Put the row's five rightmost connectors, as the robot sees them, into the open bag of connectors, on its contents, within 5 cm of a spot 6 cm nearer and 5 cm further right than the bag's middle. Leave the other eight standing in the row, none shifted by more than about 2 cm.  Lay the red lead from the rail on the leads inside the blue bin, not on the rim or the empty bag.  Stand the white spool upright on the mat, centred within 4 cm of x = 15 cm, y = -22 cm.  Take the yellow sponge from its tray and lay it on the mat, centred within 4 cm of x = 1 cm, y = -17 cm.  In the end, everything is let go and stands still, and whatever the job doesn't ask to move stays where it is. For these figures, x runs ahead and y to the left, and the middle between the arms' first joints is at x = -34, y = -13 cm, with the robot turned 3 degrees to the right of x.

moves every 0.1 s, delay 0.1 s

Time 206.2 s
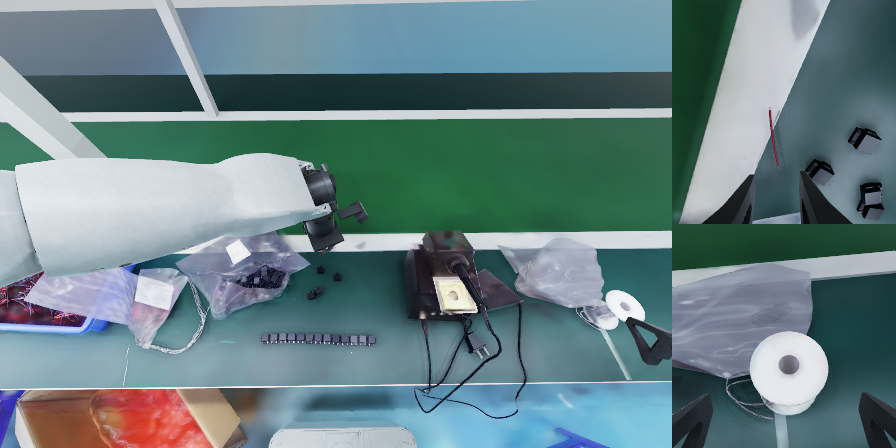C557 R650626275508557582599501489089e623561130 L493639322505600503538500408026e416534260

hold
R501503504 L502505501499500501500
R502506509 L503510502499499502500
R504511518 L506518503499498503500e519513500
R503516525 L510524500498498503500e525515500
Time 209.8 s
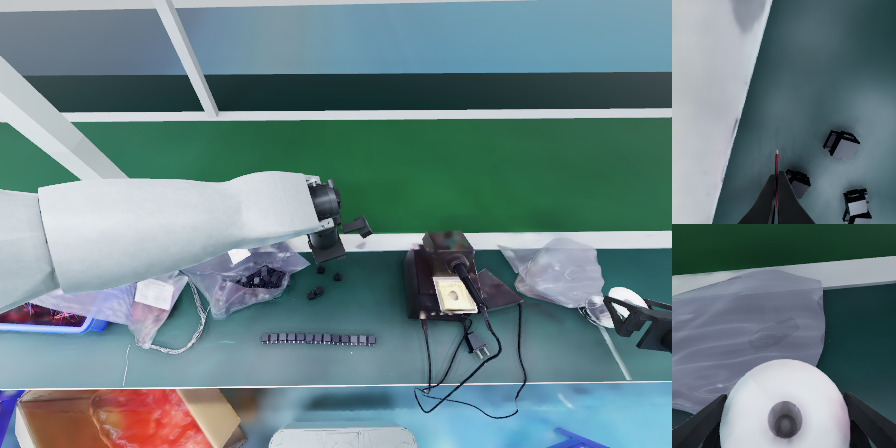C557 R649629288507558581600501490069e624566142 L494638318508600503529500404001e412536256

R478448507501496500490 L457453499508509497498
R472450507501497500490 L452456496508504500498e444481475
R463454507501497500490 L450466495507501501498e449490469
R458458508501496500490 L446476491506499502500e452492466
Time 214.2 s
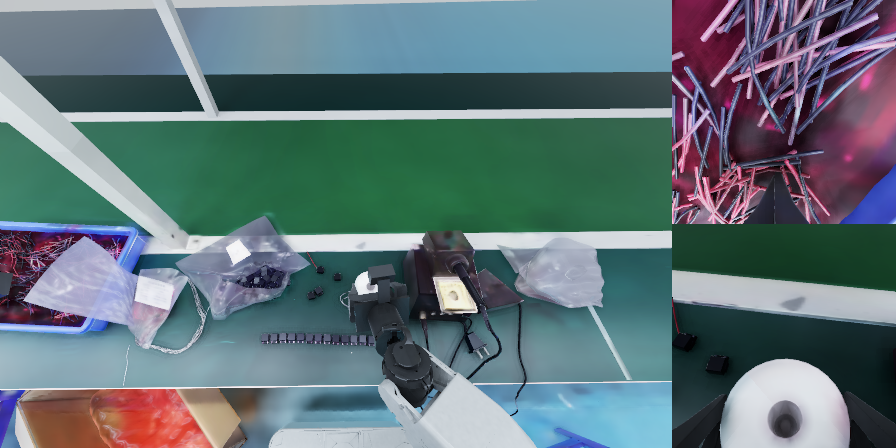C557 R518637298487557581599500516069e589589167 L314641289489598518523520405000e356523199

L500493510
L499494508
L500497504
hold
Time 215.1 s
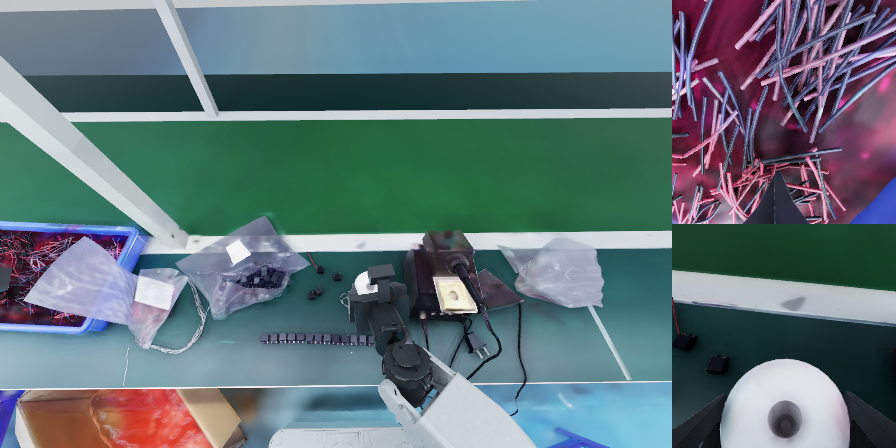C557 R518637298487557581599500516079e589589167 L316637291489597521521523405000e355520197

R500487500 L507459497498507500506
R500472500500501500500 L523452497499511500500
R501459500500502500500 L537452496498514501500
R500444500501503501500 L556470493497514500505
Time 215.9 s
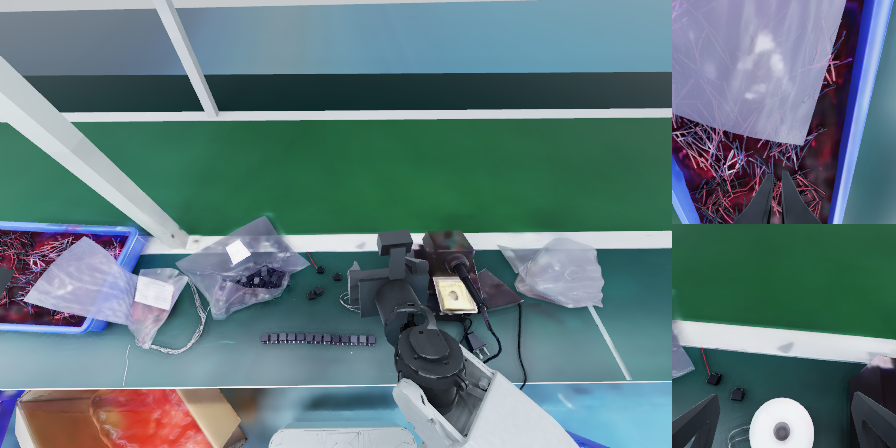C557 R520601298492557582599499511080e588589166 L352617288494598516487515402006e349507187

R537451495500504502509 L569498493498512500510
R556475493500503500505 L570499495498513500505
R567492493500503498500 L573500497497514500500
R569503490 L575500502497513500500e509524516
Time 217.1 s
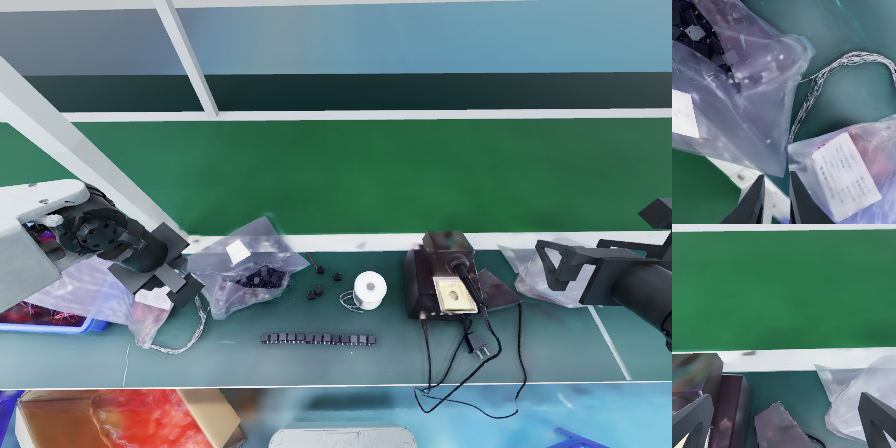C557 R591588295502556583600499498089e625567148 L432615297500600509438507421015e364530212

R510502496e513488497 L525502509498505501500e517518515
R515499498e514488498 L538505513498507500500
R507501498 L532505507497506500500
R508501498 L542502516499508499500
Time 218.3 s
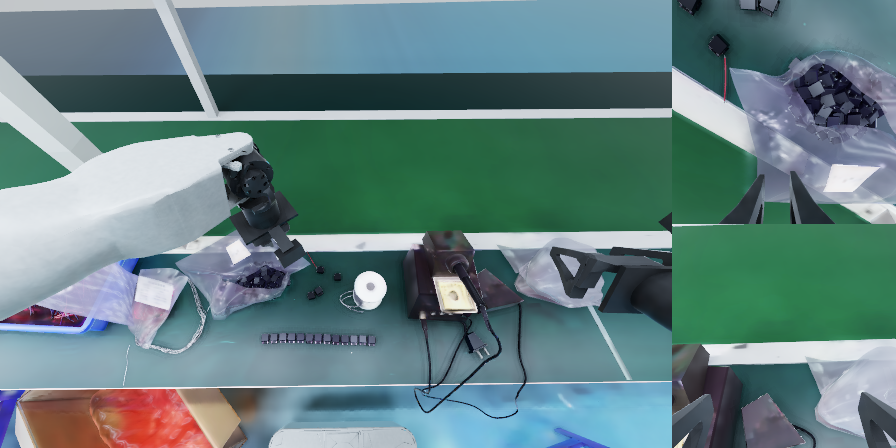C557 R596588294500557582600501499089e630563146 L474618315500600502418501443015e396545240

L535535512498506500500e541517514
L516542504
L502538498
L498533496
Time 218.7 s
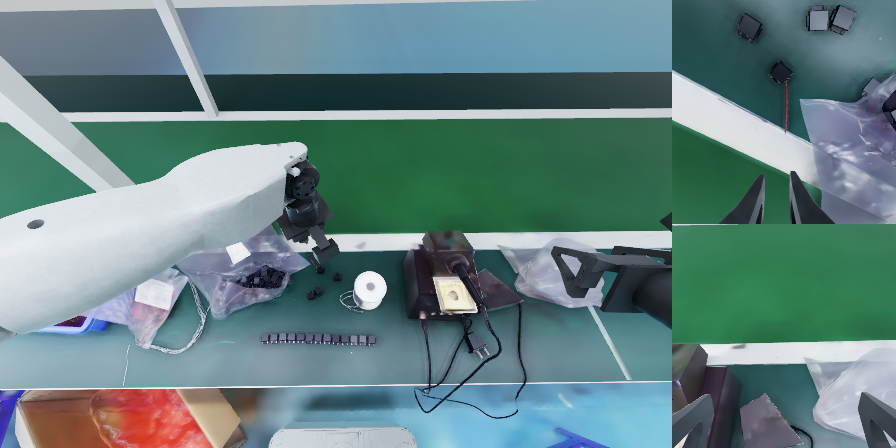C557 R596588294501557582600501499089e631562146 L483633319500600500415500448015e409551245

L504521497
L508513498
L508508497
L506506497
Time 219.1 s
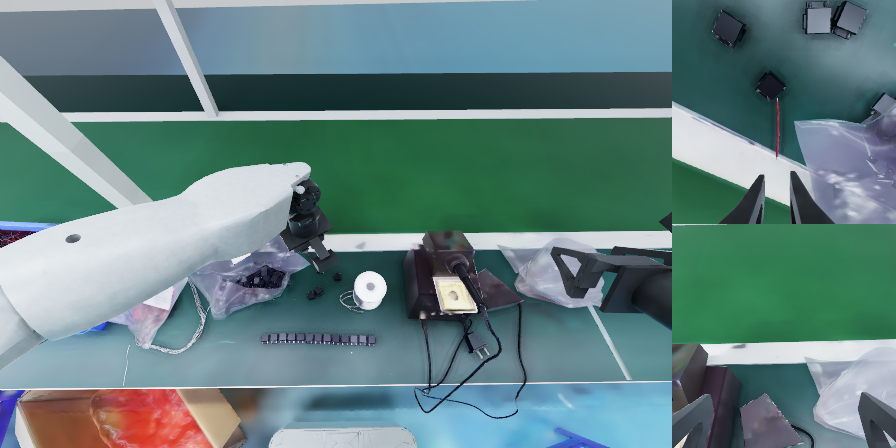C557 R595588294500557582600501499089e631562146 L485637319500600500415500448015e411553244

L501505498
L500504498
L499503498
L499503498
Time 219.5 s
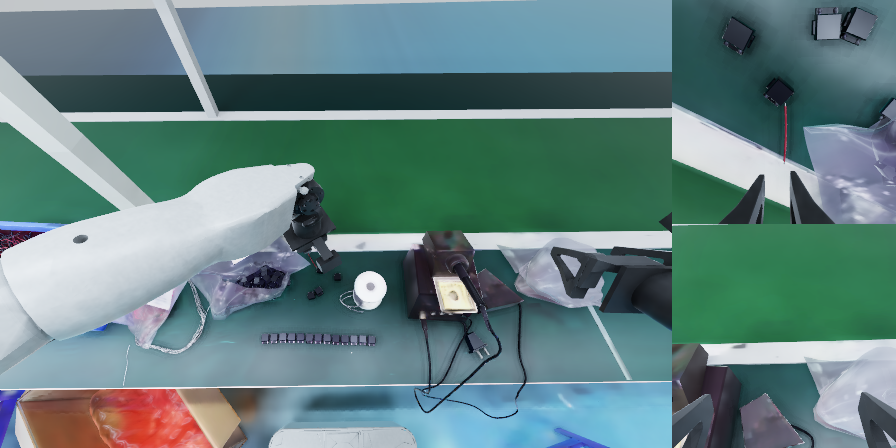C557 R595588294500557582600501499089e631562146 L485638319500600500415500448015e412553244

L499503498
L500502499
hold
hold
hold
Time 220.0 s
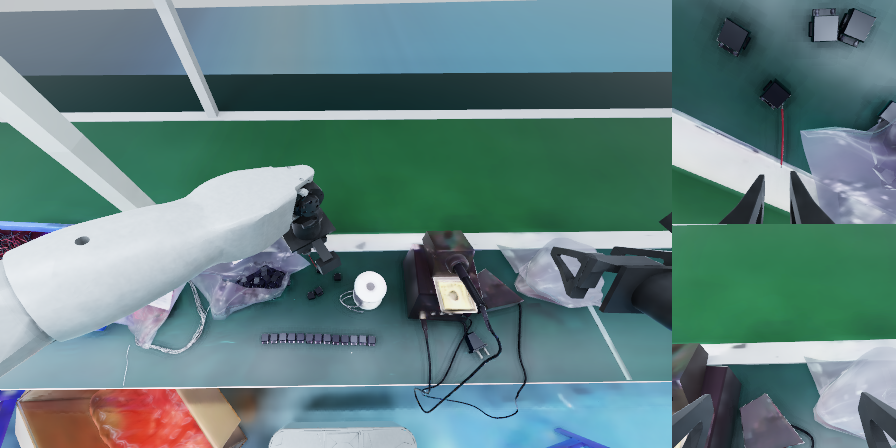C557 R595588294500557582600501499089e631562146 L485638319500600500415500448015e412554244

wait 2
L500505499
L500511498
L499520496
L499526494
L500522495
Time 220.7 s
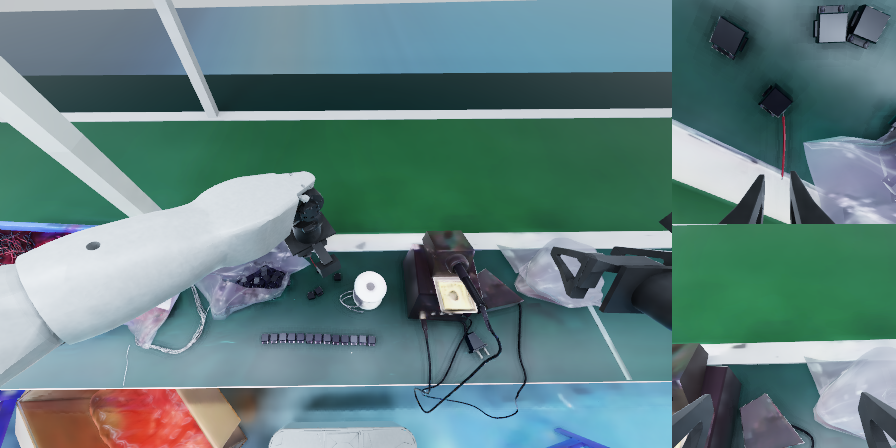C557 R595588294500557582600501499089e631562146 L485644318500600500415500448015e414555244

L501516497
L501509500
L500507501
L500504501
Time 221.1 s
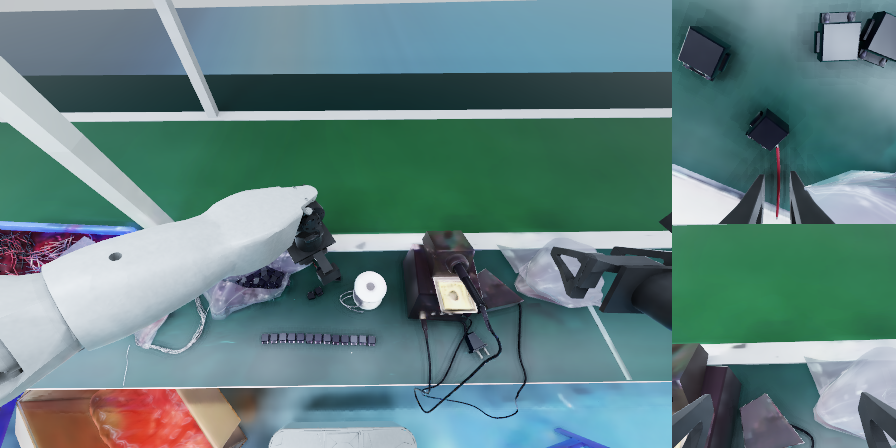C557 R595588294500557582600501499089e631562146 L485649318500600500415500448015e416557243

L500503499
L501502499500500500484
L500501500500500500484
hold
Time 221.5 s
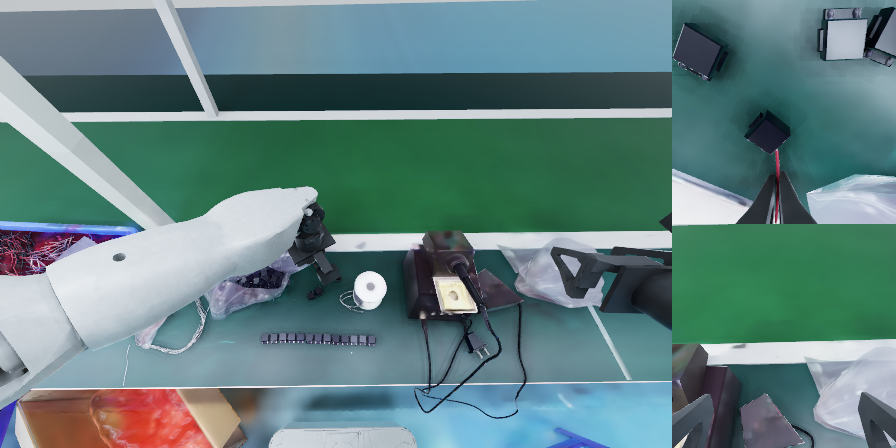C557 R595588294500557582600501499089e631562146 L485650317500600500415500448001e416557243

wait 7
L500493500
L499486500
L499469502
L497454505
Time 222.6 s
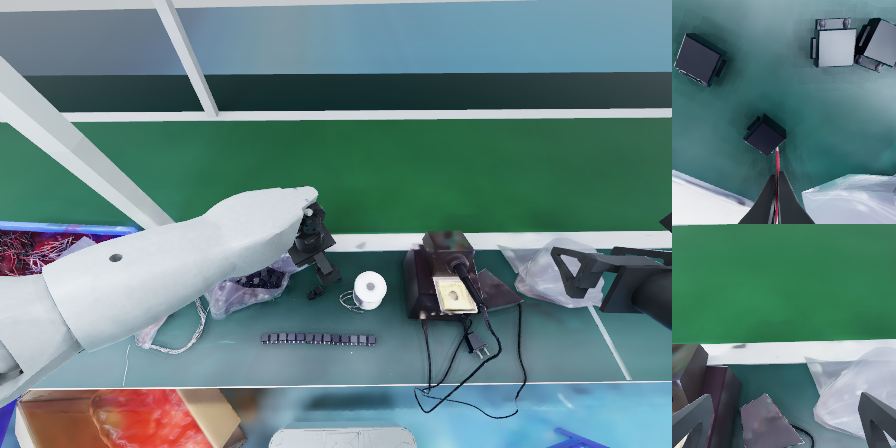C557 R595588294500557582600501499089e631562146 L485647316499600498414498448001e414556243

L497446510
L496447510
L496463505
L498476502
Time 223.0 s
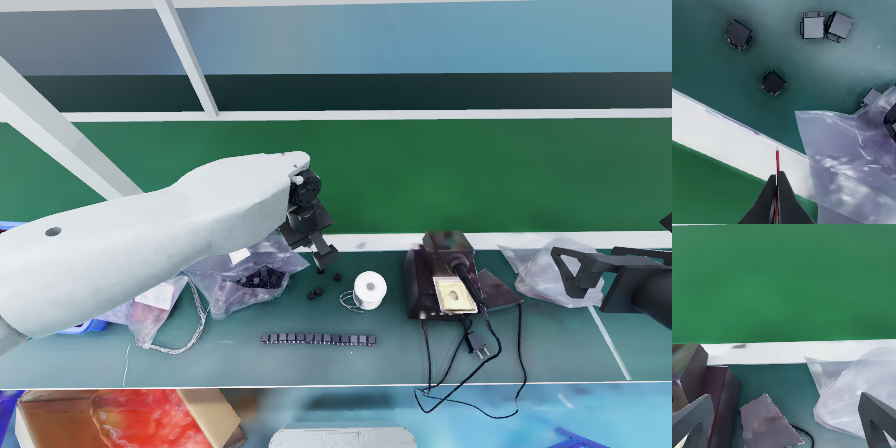C557 R595588294500557582600501499089e631562146 L484627319500600500414500448001e409551245

L499489500
L500496499
L500497499
L500498499
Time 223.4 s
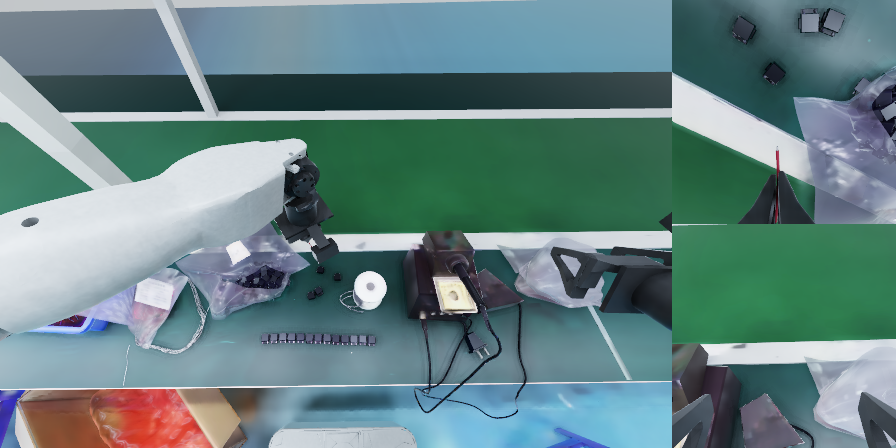C557 R595588294500557582600501499089e631562146 L484626319500600500415500448001e407550245

hold
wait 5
L495496499501498500498
L490492497501495500498
L475485492502489499498
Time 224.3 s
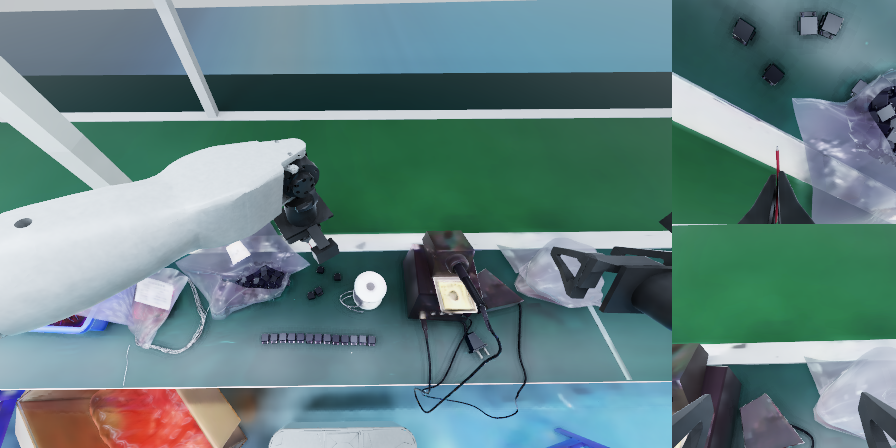C557 R595588294500557582600501499089e631562146 L482622318500600502418501443001e402548242

L463480488503483499498
L449486481502480499498
L443494477502478499498
L442501474503478499498
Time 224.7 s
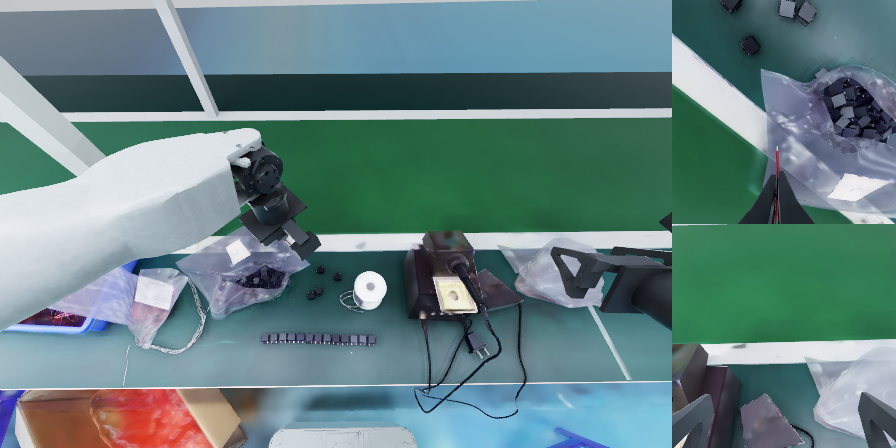C557 R595588294500557582600501499089e631562146 L464615312502600507438507422001e388545232

L444504471502479500498
L445504471502479499498
L446503473503479499498
L444503473503478500498
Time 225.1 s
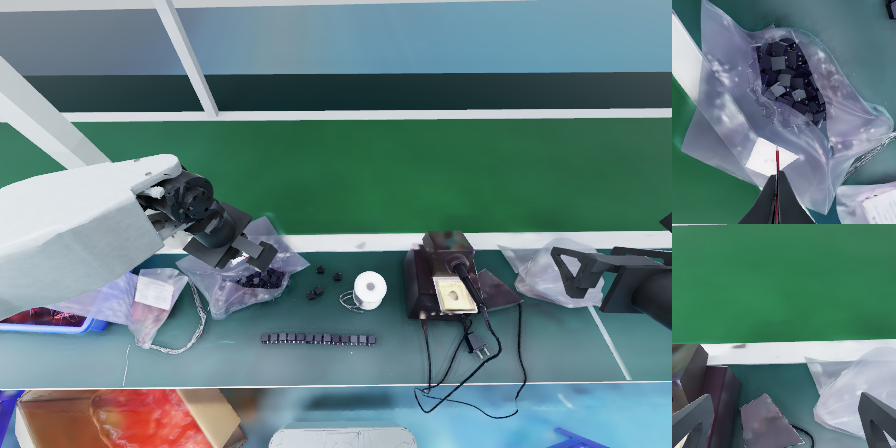C557 R595588294500557582600501499089e631562146 L447615303502599512461511409001e375542218

L443504473502478500498e469488454
L444504474502479499498e472486455
L443505474503477498498e473482455
L440507472501476499498
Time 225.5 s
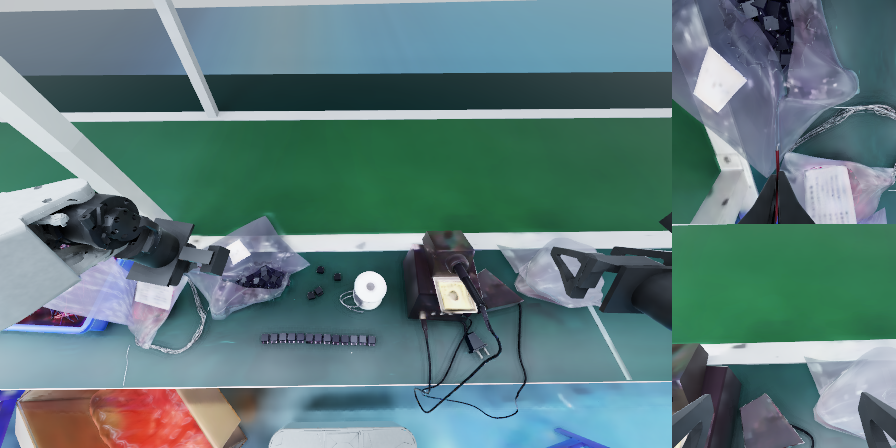C557 R595588294500557582600501499089e631562146 L427614296500598518491518402001e363536202

L436507475501476500498
L438505481502480501498
L441504484502483501498
L442505486500491501498
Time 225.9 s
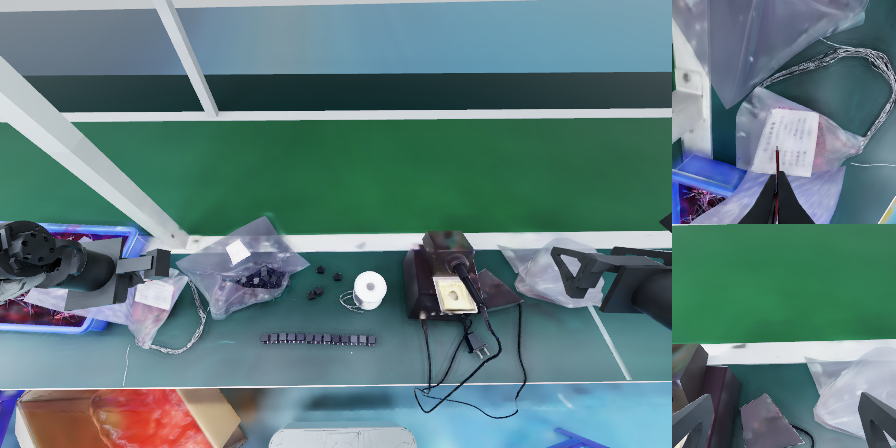C557 R595588294500557582600501499089e631562146 L404615289496598521521521405001e355526189

L441505488499497502498
L438504493
L437502497500499503498
L438501501
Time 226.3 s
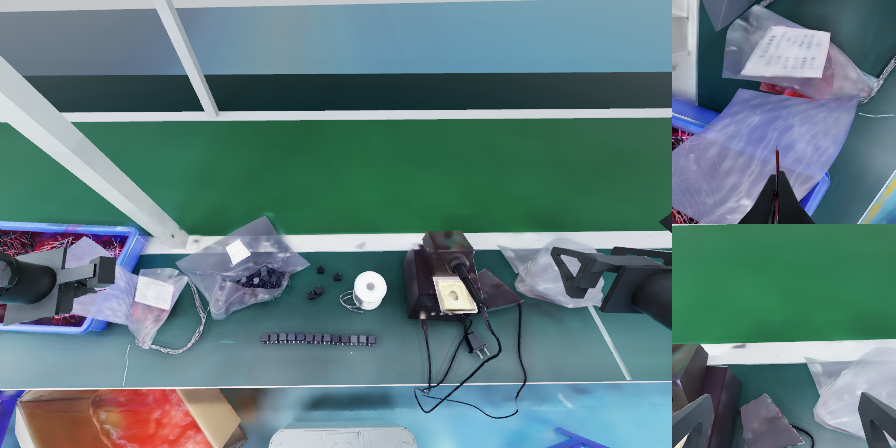C557 R595588294500557582600501499089e631562146 L381616286494598520523521405001e351516183

L440502502
L441502504501500502498
L440502505
L441502506500499502498
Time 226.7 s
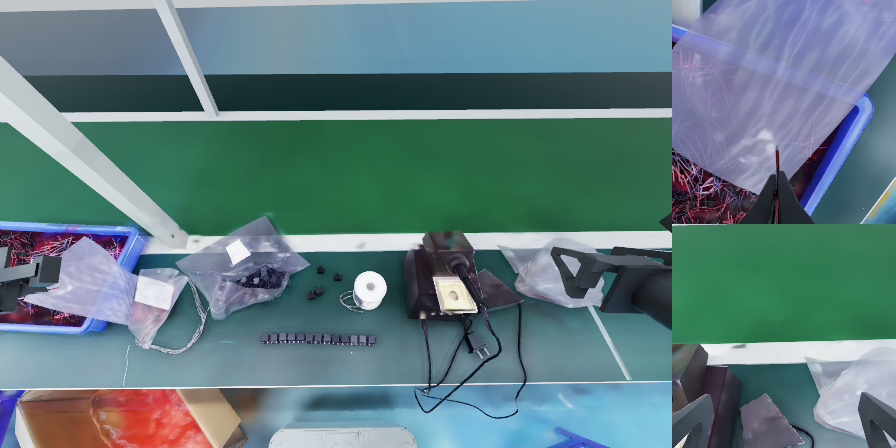C557 R595588294500557582600501499089e631562146 L359617287492598521522522405001e350512181

L441502507e502507500
L443501508500500502498e503511501
L443506505500500502498
L445518498
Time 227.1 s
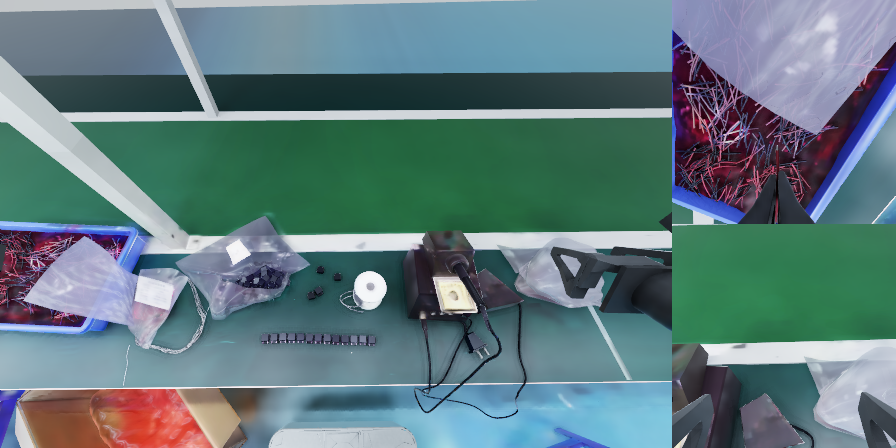C557 R595588294500557582600501499089e631562146 L335615290489597522522523405001e351514183

L448519503500499501498
L460529508
L470539509
L485543506
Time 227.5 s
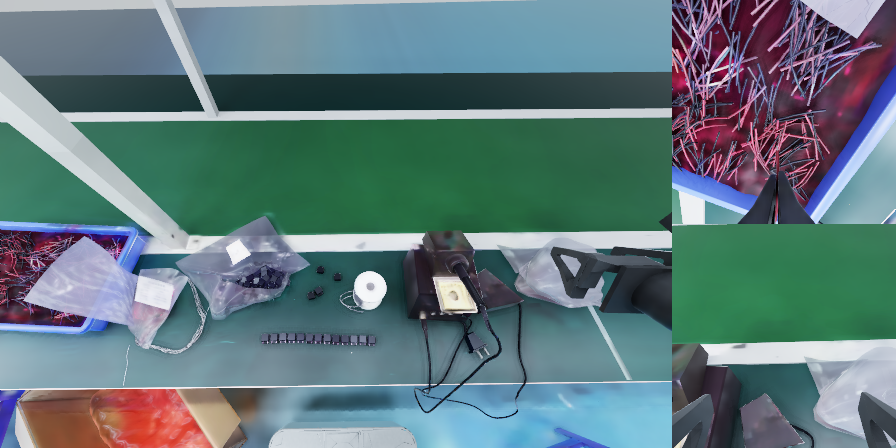C557 R595588294500557582600501499089e631562146 L315625291487597521522523405001e354524187

L497541505
L502528504
L501517505
L498506502
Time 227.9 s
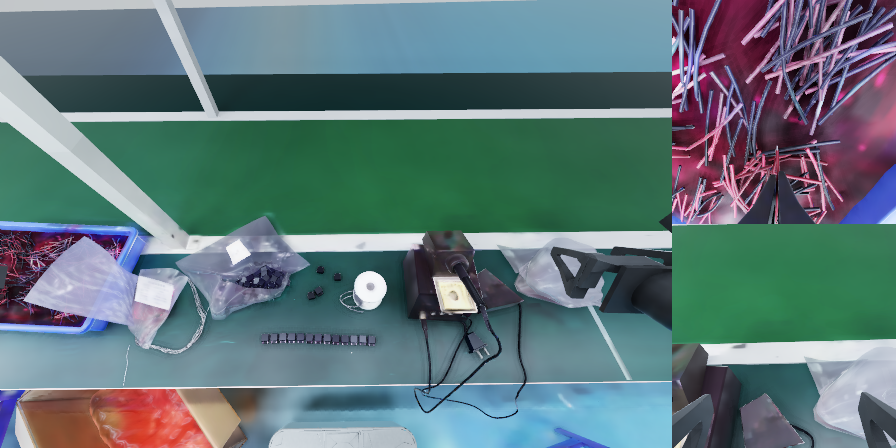C557 R595588294500557582600501499089e631562146 L315638291489597520522522405001e359534192

L497501501
hold
hold
L499500500500500501515
L499499500500500501515
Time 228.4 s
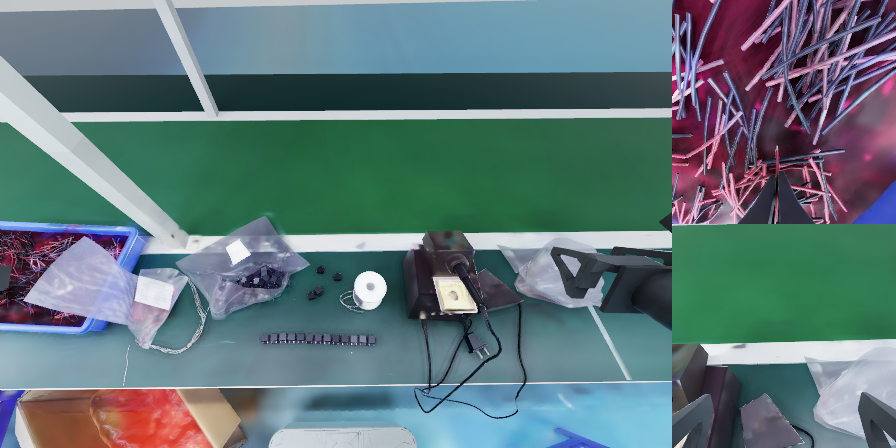C557 R595588294500557582600501499089e631562146 L315638292489597521523523405004e360534192

L500493500500501500514
L501487499499501500505
L506473498
L510461497499501500500
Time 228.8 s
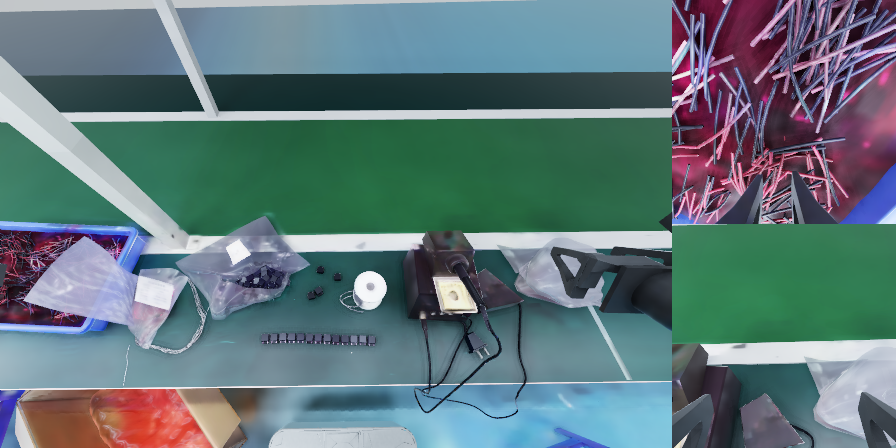C557 R595588294500557582600501499089e631562146 L317631292489597520522522405017e356528189

L527457493498503500500
L540457490497503500500
L559475487497504499500
L567492487497504499500
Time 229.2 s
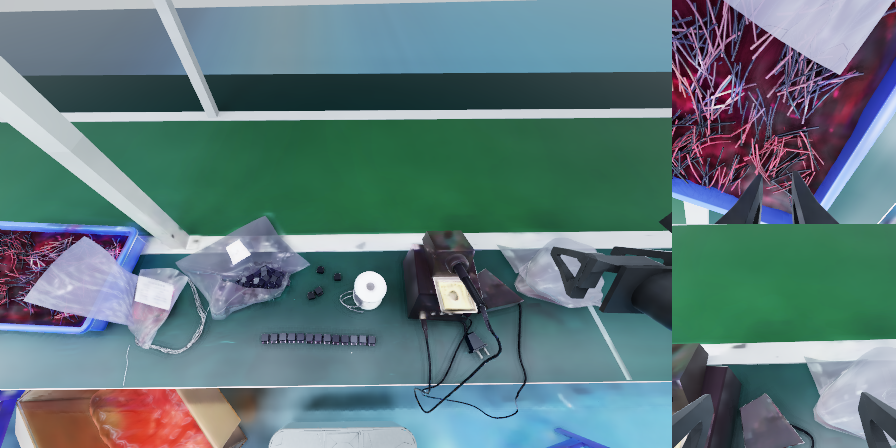C557 R595588294500557582600501499089e631562146 L330616291489598519519521404017e352518184

L573503485496504498500
L575505484496503498500
L573501487497503498506
L571499488498503499506
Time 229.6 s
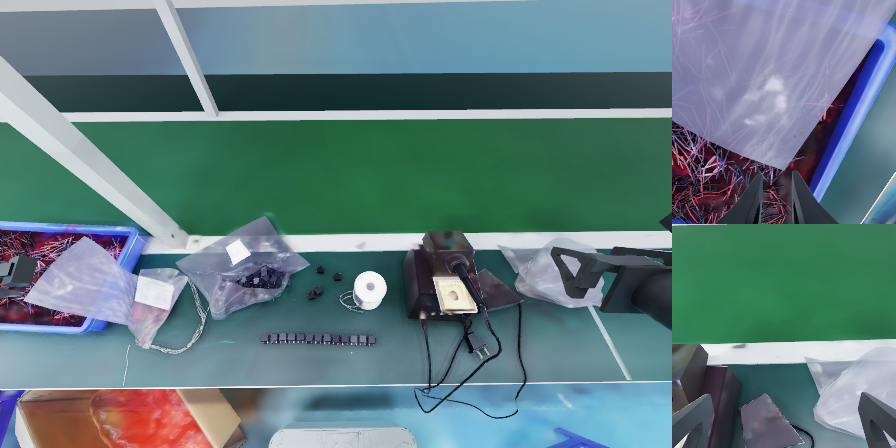C557 R595588294500557582600501499089e631562146 L359617286492599515516516403020e351515182

L571500489498503499505
L574503488497503498500e508524502
L576505489497503498500e511532504
L577507489498503498500
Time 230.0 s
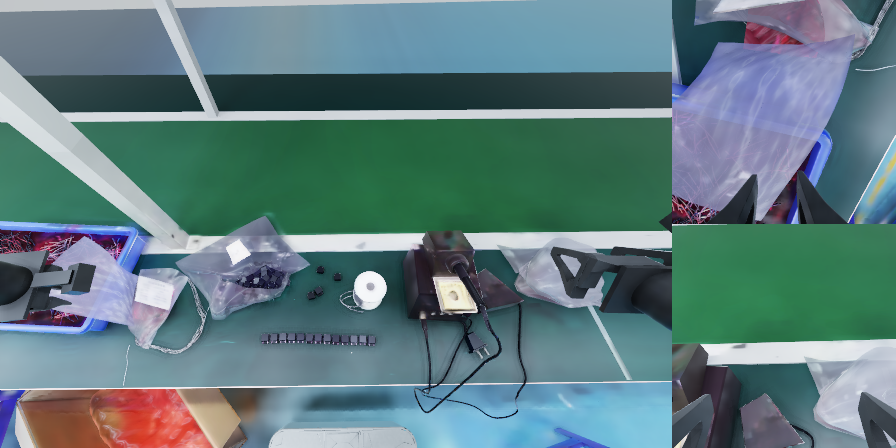C557 R595588294500557582600501499089e631562146 L385615283492599513513514402023e353521183

L578508487497504497500
L577504494498504497500
L575501499499503498505
L576501499500502498505
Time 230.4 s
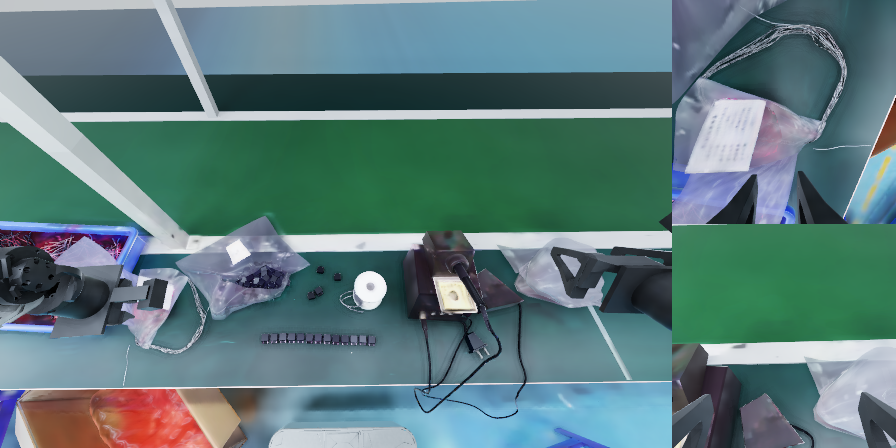C557 R595588294500557582600501499089e631562146 L413619279493599509509509401025e359535188

L578503497499503497511
L578504497498503497509e535545520
L576504500499503497505e539546520
L579506498499503497500e543544522
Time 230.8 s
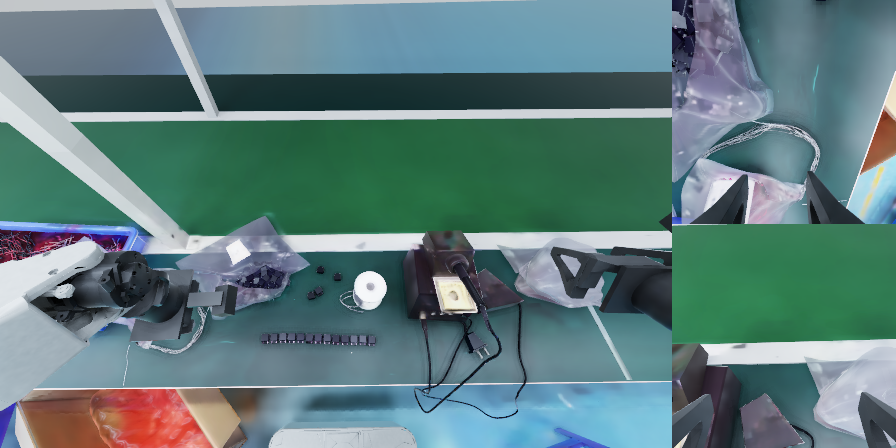C557 R595588294500557582600501499089e631562146 L443622277495600507506507400035e372551197

L585509493498503497500e547542525
L586508495498503497500e550539528
L585506498498503497500e557541524
L584505499498503498500e566545517
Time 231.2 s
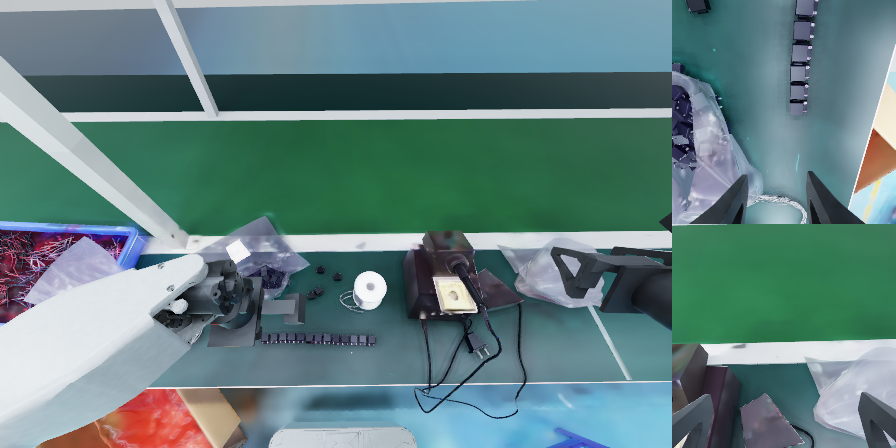C557 R595588294500557582600501499089e631562146 L468625275497600504502504400035e386563203

L587507497498503498500e574546511
L594509493497503498500e582546509
L599512490497503497500e588544505
L604515488497503497500e593540503
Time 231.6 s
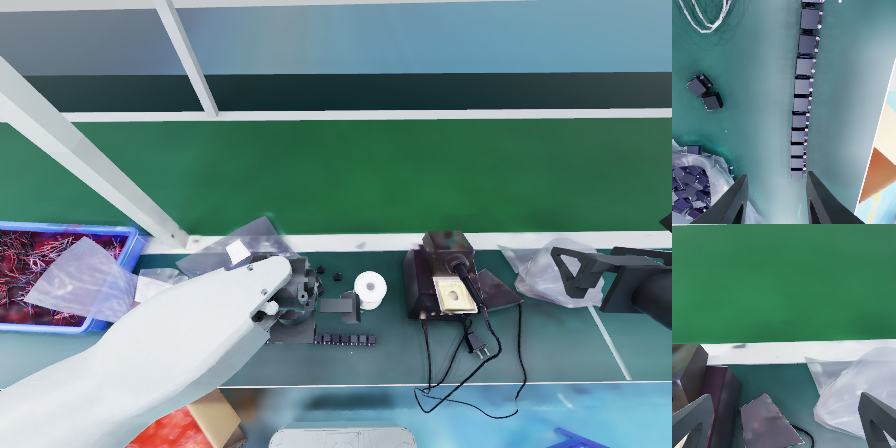C557 R595588294500557582600501499089e631562146 L489627276498600503499503400035e405575207

L596521487497502498500e588535498
L587527486497502498500e583531492
L570530486497502498500e570526485
L554530485498501498500e558521480
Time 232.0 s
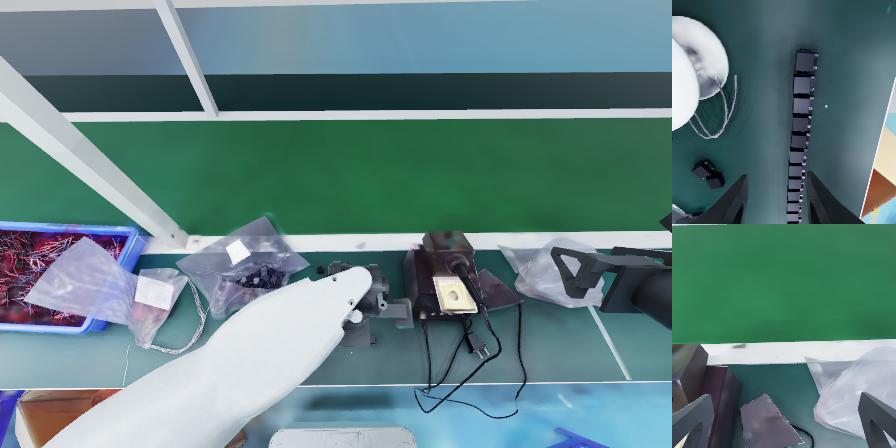C557 R595588294500557582600501499089e631562146 L510633275499600502498502400035e424583206

L536524486e542516479
L519517487
L504508494
L499504502e513505488
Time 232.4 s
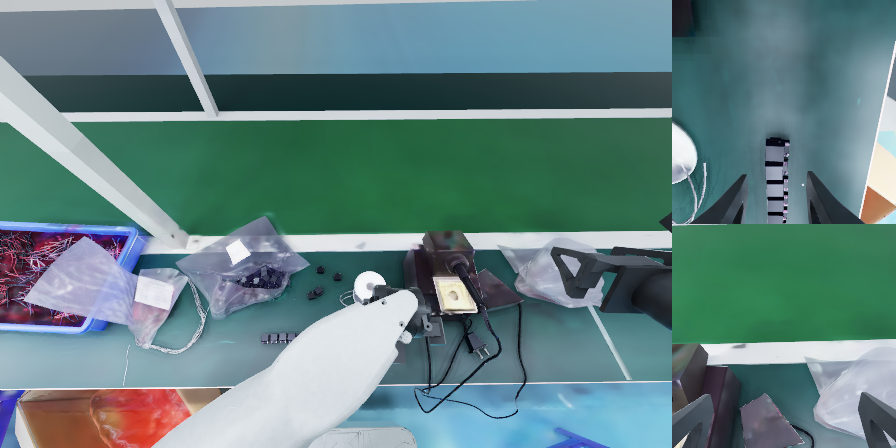C557 R595588294500557582600501499089e631562146 L519640271500600501497501400035e438588200

L500501502e512505489
L505503494
L507503490
L503501496
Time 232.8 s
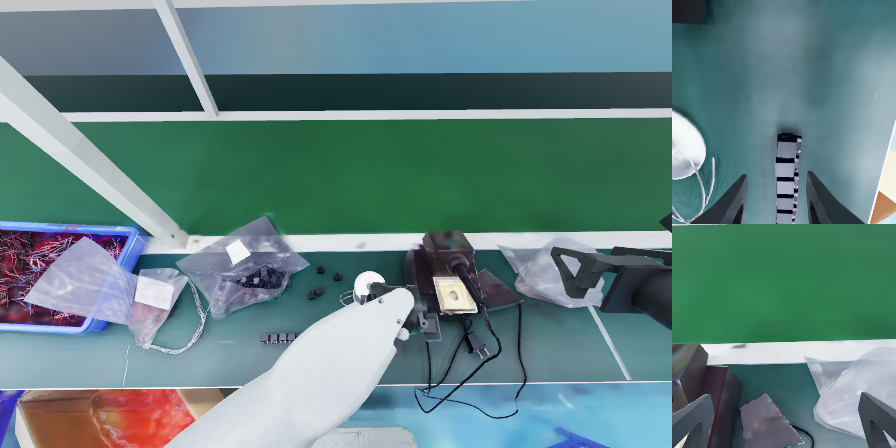C557 R595588294500557582600501499089e631562146 L520641271500600501497501400035e439589198

hold
hold
L502504498
L503509497499501500500
L503516495
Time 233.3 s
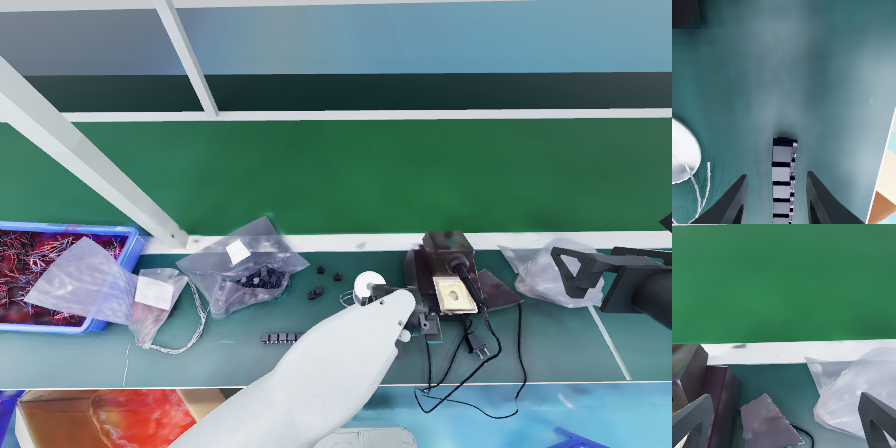C557 R595588294500557582600501499089e631562146 L520642271500600501497501400035e441589197

L504521494e520507478
L503518495e522507476
L507515492
L507510491
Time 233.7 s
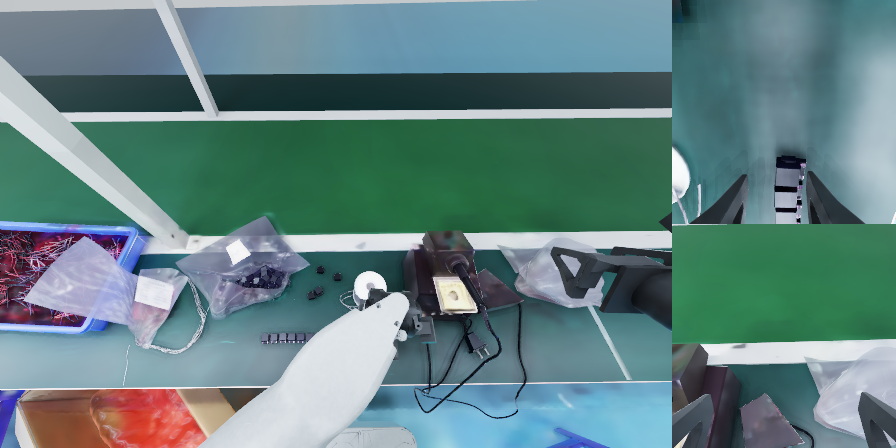C557 R595588294500557582600501499089e631562146 L521649269500600499496499400035e446591192

L501505499
L499501501501501500464e509502491
L499501500500501500464e509502491
L503501496500500500479
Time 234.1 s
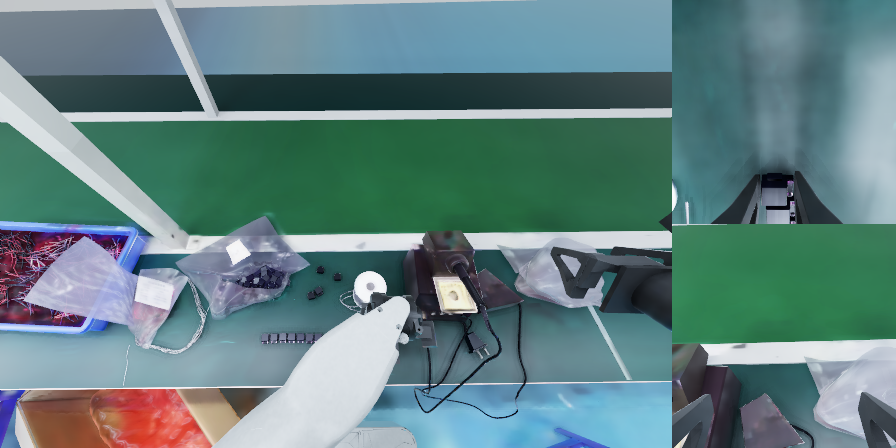C557 R595588294500557582600501499089e631562146 L519650272499600501497501400017e448591190

L506501493499501499483
L502501497499500500483
L500501499500500500483
L499495499
